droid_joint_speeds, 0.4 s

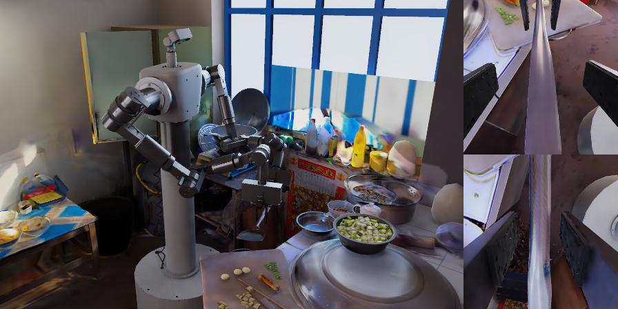R joints 135 -107 -86 -67 -15 112 92, 487 -166 116, 0 1 -100, -100 -4 0, 33. L joints -108 -99 126 -83 -46 67 54, 485 -43 137, 3 -81 -58, -100 -4 1, 72. Camera 904 -1674 986, -32 88 -34, 94 34 0

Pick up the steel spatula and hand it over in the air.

[0.00, 0.00, 0.00, 0.00, 0.00, 0.00, 0.00, 1.00, -0.06, -0.08, 0.20, 0.31, 0.01, -0.29, -0.01, 0.25]
